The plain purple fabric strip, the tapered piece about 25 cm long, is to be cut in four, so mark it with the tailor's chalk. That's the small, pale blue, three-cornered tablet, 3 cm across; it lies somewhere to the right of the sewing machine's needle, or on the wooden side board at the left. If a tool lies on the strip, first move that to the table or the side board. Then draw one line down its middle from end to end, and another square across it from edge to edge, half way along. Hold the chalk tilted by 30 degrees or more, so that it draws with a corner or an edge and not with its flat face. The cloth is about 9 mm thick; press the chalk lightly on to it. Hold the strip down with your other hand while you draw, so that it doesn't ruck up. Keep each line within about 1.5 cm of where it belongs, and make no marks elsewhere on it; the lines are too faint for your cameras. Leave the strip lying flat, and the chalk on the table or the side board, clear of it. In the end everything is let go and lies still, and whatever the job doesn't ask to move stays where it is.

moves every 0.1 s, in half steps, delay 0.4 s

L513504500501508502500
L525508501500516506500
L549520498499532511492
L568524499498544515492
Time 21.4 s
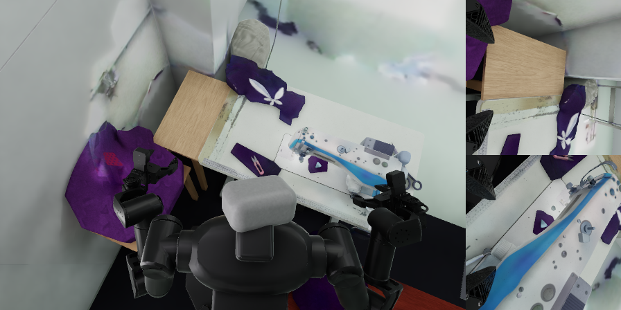C570 R630783322481583552594501533093e609759226 L439783359529559576594496467093e439772241

L578532496497550518486
L584532496499554519489
L584536496497554520486
L584536496497554520490e423468556
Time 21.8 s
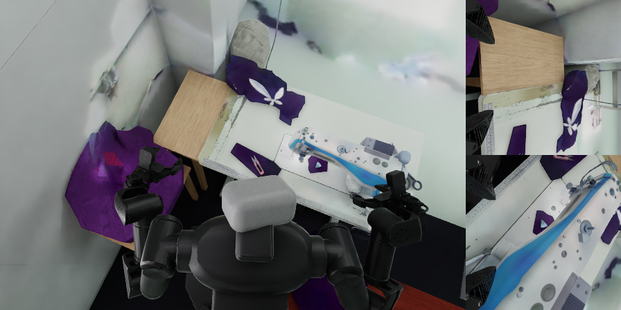C570 R630783322481583552594501533093e609759226 L448785359539561569586503449088e433769241

L585532500499556519487
L583532499500554521491
L584532501500554521489
L584532501500556521492
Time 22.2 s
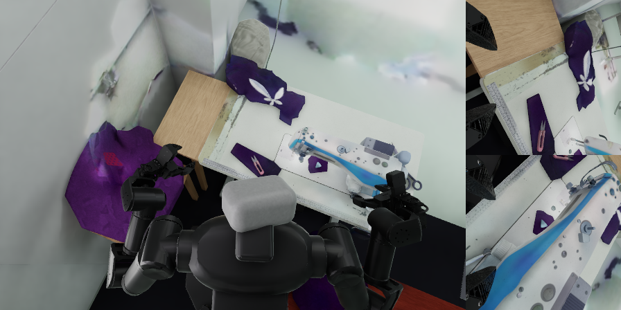C570 R630783322481583552594501533093e609759226 L463791359553566553563512423075e421765246

L582534501500556521491
L582534501500554521493
L582536501499554519493
L582536503499554519495
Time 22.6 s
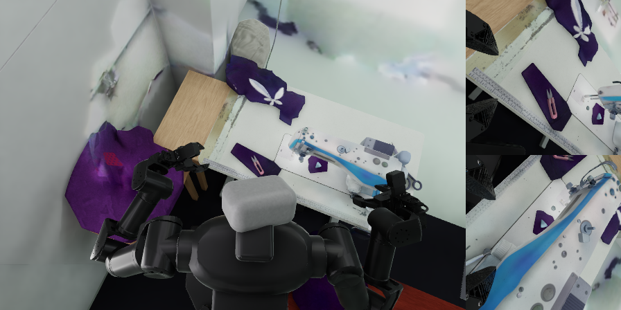C570 R630783322481583552594501533093e609759226 L481797359559574531526518405062e410759263

L582538503499554519495
L586536502499554519500
L585538504502554520500
L585540504501554518500
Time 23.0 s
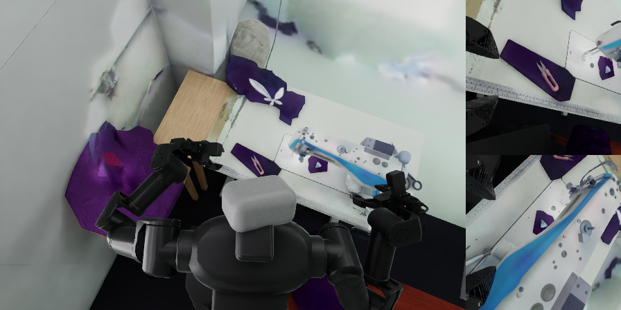C570 R630783322481583552594501533093e609759226 L497804358556583507484519403053e413757284

L582540503499554519500
L581540506500554521500
L577536507501550518500
L570534505501544518500
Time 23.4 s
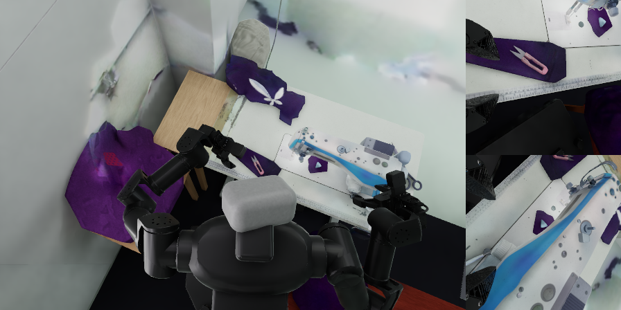C570 R630783322481583552594501533093e609759226 L514812358542590487445514417050e428756303

L549526504500532515500e595450547
L537518504501522510500e573454535
L509510510502512508500
L502502501
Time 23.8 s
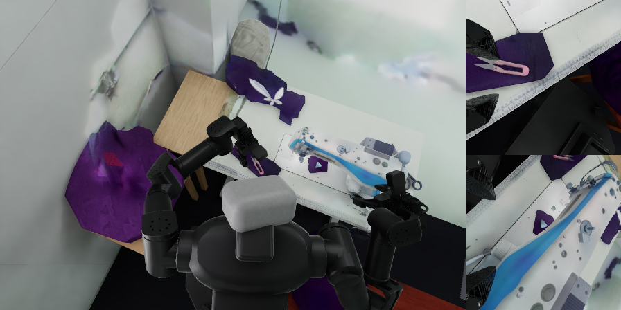C570 R630783322481583552594501533093e609759226 L530820359523594475417505444050e450751318

hold
hold
hold
L499516498500498500494
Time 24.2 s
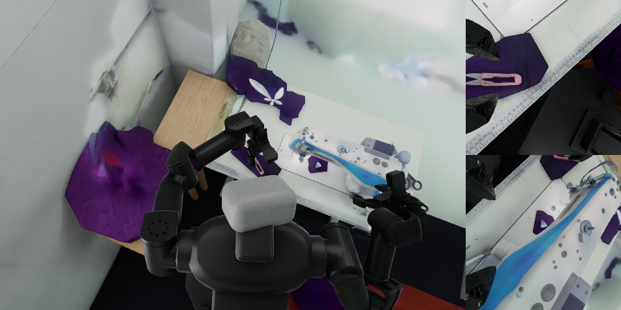C570 R630783322481583552594501533093e609759226 L537823359514595472410500456050e463744323

L498534494500498500494
L497544488500498500492
L498546486498500501495
L499536490
L499526496
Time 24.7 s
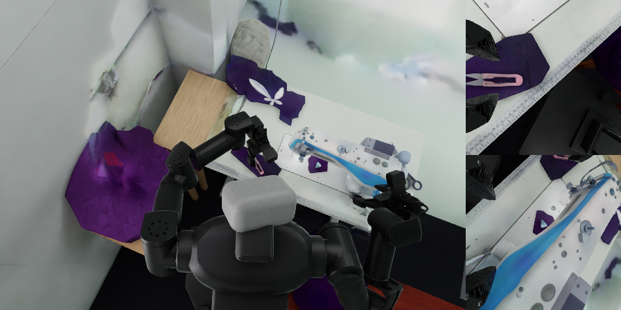C570 R630783322481583552594501533093e609759226 L537826359514595473411500455046e464744323

L499518496
L496516495e497496503
L498510494e495496504
L491508498
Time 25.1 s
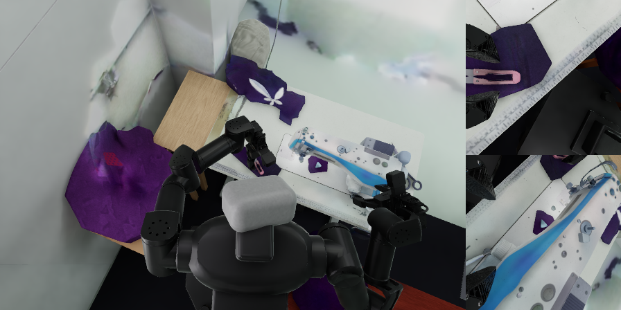C570 R630783322481583552594501533093e609759226 L536832358514595472411500455041e465746322

L491508498
L494508500
L494508500
L491506498
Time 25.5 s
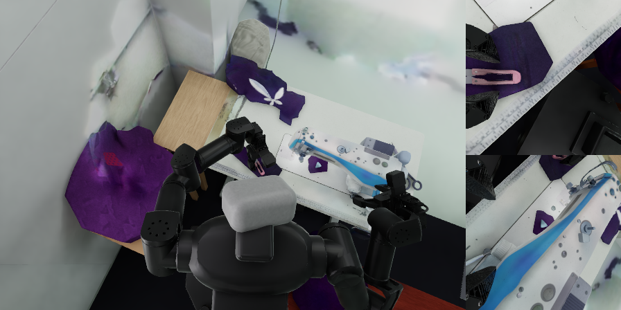C570 R630783322481583552594501533093e609759226 L537834357515595472410501455041e466745322

L491506498
L494508500
L494506500
L494506500
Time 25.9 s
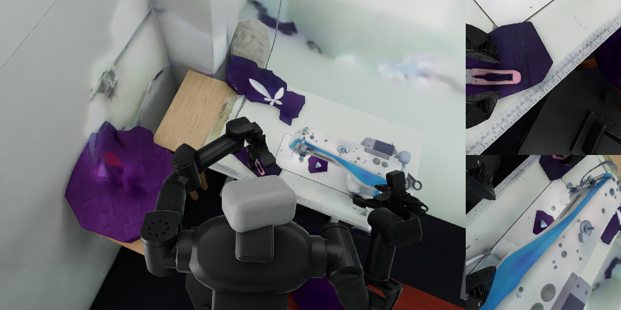C570 R630783322481583552594501533093e609759226 L537834357515595472410501455041e466745322

L494506500
L494506500
L494506500
L493506498
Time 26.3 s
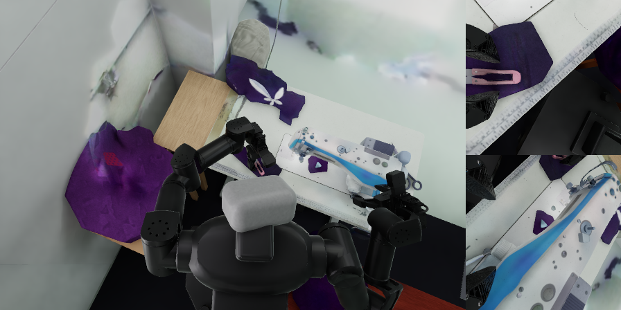C570 R630783322481583552594501533093e609759226 L537834357515595472410501456041e466745322

L493506498
L494506500
L494506500
L493506498
L493506498
L496506499
L496506499
L493506498
L493506498
L496506499
L494506500
L493506498
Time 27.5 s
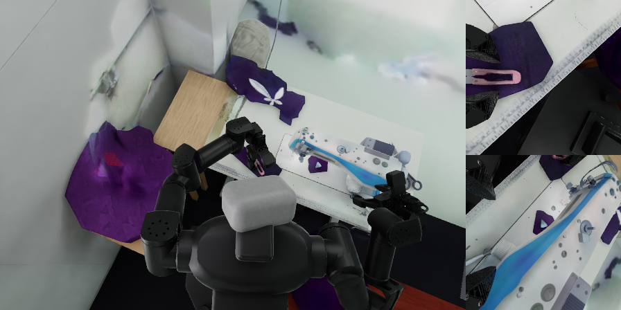C570 R630783322481583552594501533093e609759226 L537834357515595472410501455041e466745322

L495506497
L496506499
L494506500
L493506498
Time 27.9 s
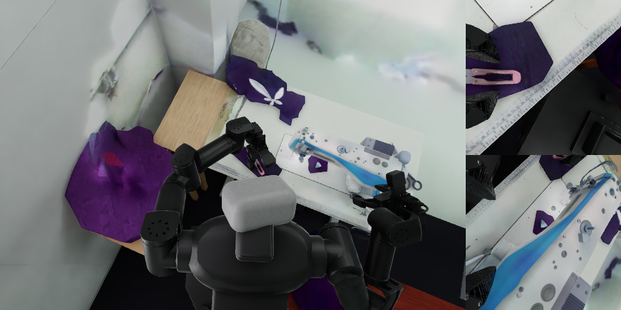C570 R630783322481583552594501533093e609759226 L537834357515595472410501455041e466745322

L493506498
L496506499
L496506499
L493506498
L493506498
L496506499
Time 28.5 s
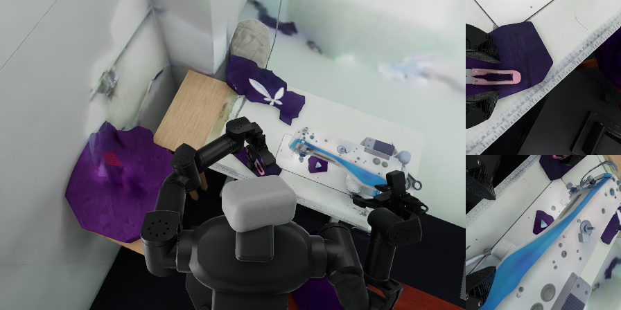C570 R630783322481583552594501533093e609759226 L537834357515595472410501455041e466745322

L496506499
L493506498
L493506498
L496506499
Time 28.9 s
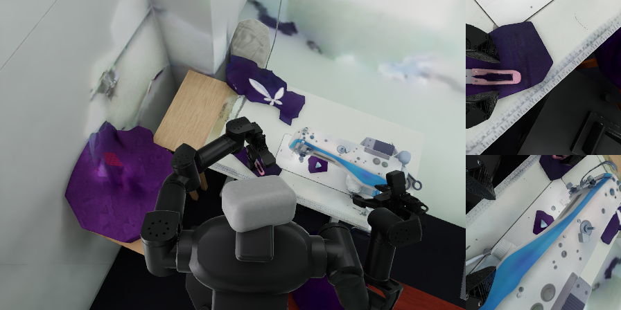C570 R630783322481583552594501533093e609759226 L537834357515595472410501455041e466745322

L496506499
L493506498
L493506498
L496506499
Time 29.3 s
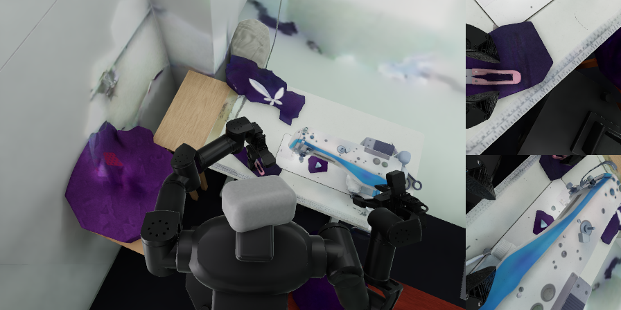C570 R630783322481583552594501533093e609759226 L537834357515595472410501455041e466745322

L496506499
L493506498
L493506498
L495506497
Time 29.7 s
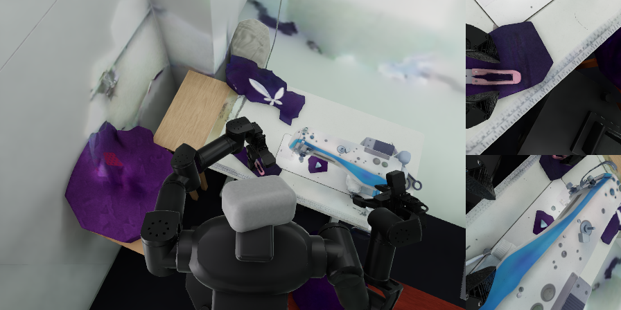C570 R630783322481583552594501533093e609759226 L537834357515595472410501455041e466745322

L495506497
L493506498
L493506498
L495506497
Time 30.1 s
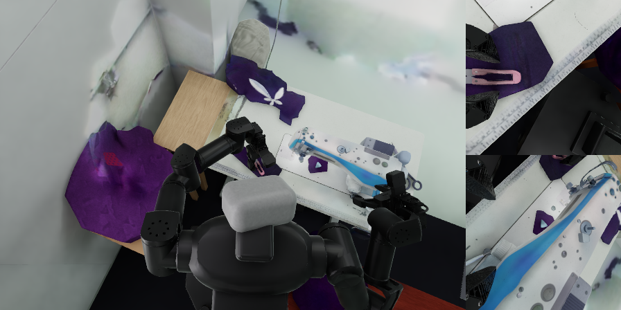C570 R630783322481583552594501533093e609759226 L537834357515595472410501455041e466745323

L496506499
L495506497
L493506498
L493506498
L495506497
L495506497
L495506497
L498498499
L501488498
L503490497501500502460
L506494498500500500460
L504496499499500498470
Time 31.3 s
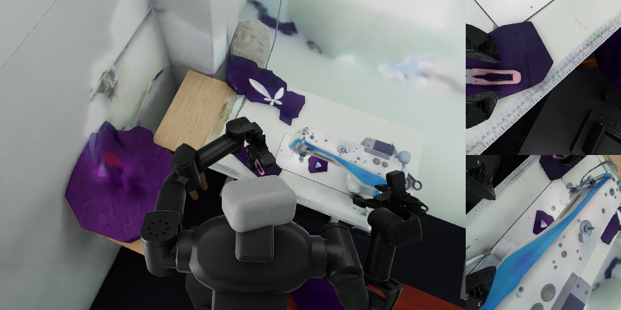C570 R630783322481583552594501533093e609759226 L537834357515595472411501455041e466745323

L502496499499500498483
L504496499499500498483
L504498499499500498483
L504486499
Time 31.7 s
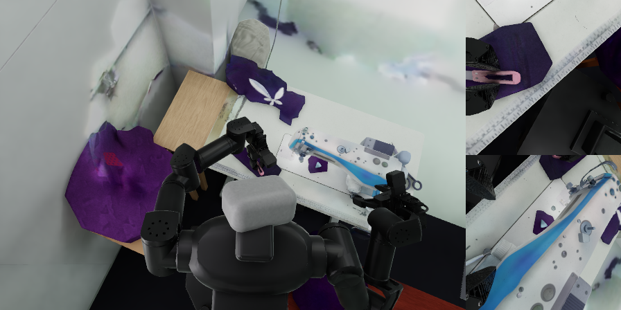C570 R630783322481583552594501533093e609759226 L537833357513595472411499455019e465745323

L504474499
L502462501
L501454504
L502468506
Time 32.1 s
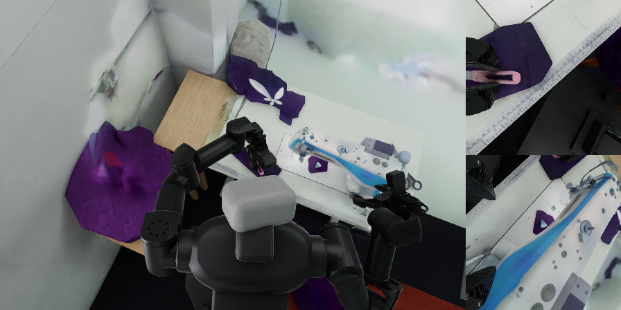C570 R630783322481583552594501533093e609759226 L537833357514595472411500455019e465745323

L502488506
hold
hold
hold
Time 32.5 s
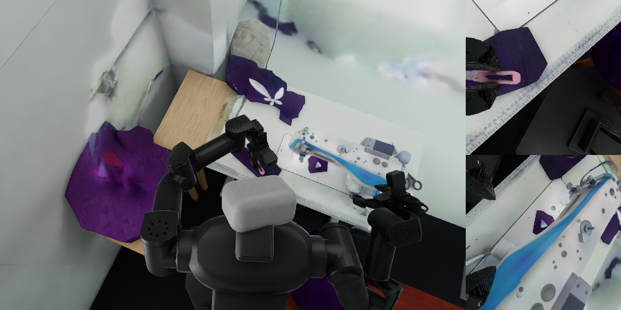C570 R630783322481583552594501533093e609759226 L537826356514595472411500455019e462744323

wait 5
L480500504500492500490
L460500507500484500490
L422504512500472500490
L399504517500462500490
L377506521500456500490
L373504522500454500490
